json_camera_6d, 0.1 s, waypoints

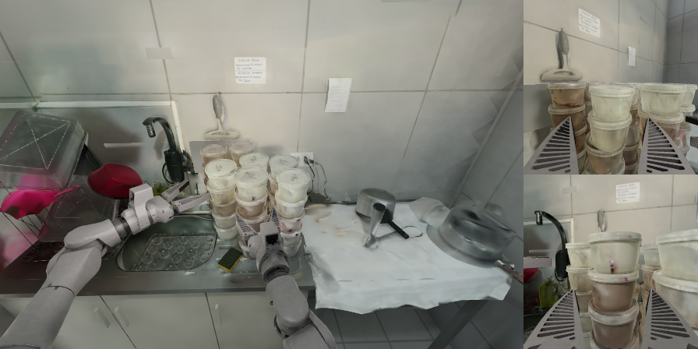R -22 133 726, -25 -48 84, 97 -14 21, 119. L -237 54 768, 66 -38 65, 75 32 -58, 119. Base. Camera 749, -1 -87 -50
{"right": {"position": [-0.022, 0.133, 0.726], "rotation": [-0.015, -0.867, -0.498, 0.969, -0.136, 0.208], "gripper": 0.119}, "left": {"position": [-0.237, 0.054, 0.768], "rotation": [-0.010, -0.867, -0.498, 0.747, 0.324, -0.580], "gripper": 0.119}, "base": [0.000, 0.000, 0.000]}

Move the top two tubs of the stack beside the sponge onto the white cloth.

{"right": {"position": [-0.025, 0.129, 0.737], "rotation": [-0.015, -0.872, -0.489, 0.970, -0.131, 0.205], "gripper": 0.119}, "left": {"position": [-0.237, 0.054, 0.768], "rotation": [-0.006, -0.871, -0.491, 0.747, 0.322, -0.581], "gripper": 0.119}, "base": [0.000, 0.000, 0.000]}
